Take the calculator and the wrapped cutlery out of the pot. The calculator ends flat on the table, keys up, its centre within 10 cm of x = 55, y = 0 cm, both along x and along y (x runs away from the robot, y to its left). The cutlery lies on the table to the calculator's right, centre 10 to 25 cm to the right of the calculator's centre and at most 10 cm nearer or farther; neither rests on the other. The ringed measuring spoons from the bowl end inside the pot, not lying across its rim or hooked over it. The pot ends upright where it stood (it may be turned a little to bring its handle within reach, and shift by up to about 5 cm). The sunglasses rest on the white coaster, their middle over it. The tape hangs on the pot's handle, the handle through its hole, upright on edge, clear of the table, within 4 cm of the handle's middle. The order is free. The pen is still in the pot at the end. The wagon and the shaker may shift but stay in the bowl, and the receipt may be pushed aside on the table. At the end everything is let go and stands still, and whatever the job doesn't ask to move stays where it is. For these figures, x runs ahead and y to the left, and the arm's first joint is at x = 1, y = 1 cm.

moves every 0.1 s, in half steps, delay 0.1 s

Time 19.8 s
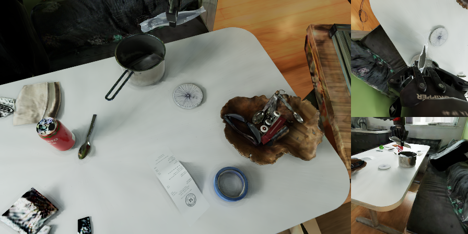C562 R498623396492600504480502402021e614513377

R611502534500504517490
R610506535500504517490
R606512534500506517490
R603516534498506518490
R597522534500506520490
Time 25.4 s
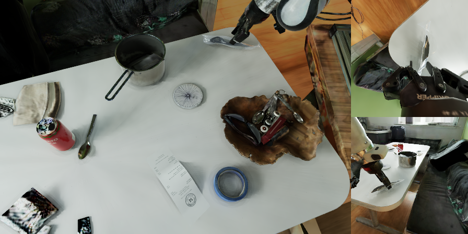C562 R555661421464593510472500404051e626511400

R536412420503488486500
R525438403503486483500
R517456397504486482500
R510466395503486483500
R503468394503484483500e531472391
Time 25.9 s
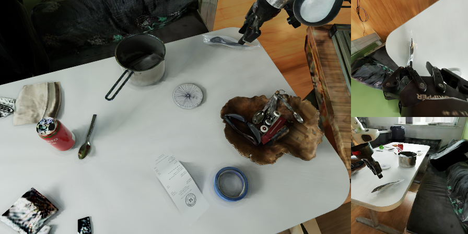C562 R558651407471595509484505401051e633500382

R500470388503484483500e538476410
R500470385503482483500e542478428
R499470381502482482495e546478447
R500470380502482482495
R497472385502482482495
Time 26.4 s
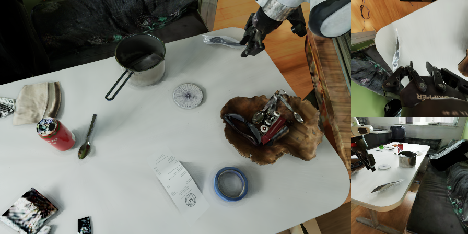C562 R557648389479597510498510400047e636498367

R494472400503484483500
R491474408503486483500
R488476411504486484500
R487476409504484484500
R487478406504484484500
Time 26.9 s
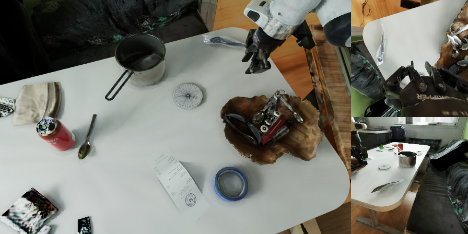C562 R556645369488599510514511402044e640496362

R487480401503484483500
R487482401506484483500
R486486399506484483500
R486490399506484483500
R484496398504484482500
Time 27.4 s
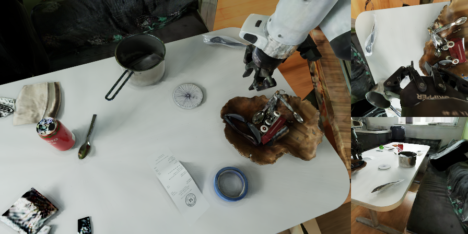C562 R555643352495599512529512405044e640497358

R484500398506484480500
R483502397506482480500
R481504398506480480500
R481504395506480480500
R481504395506480480500
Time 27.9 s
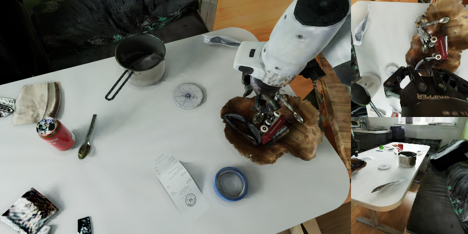C562 R553642334503599515542512410044e636500350

R483506394506480480500
R484506392504480482500
R484508392504480482500
R484508392506480480500
R484508389506480480500
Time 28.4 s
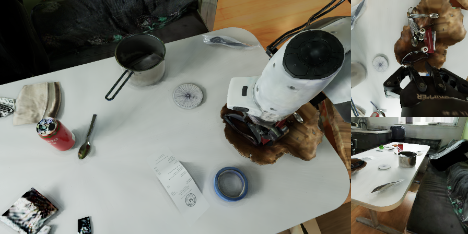C562 R551643317510598520555511417044e631505342

R483510388506480480500
R484510387504480479500
R484512387504480479500e453570443
R484512387506480480500
R484512387506480480500
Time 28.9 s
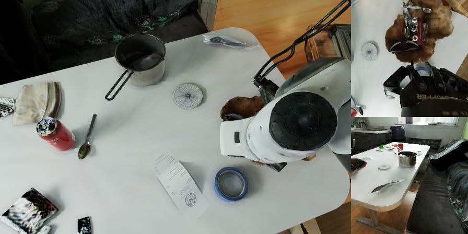C562 R549644299517595525567507427044e625514333

R483512391506480480500
R481514395504480482500
R484512421503486486500
R488528436503490489500
R492538449504492490500
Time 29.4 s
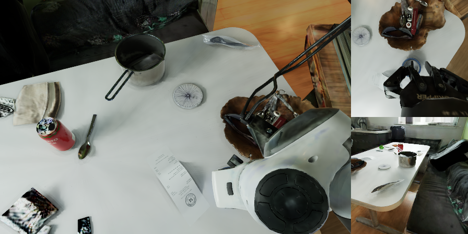C562 R547646283522593530576503435044e618526325

R498544455503494492500
R499536462501496493500
R502532470501498493500
R505524476
R504520479
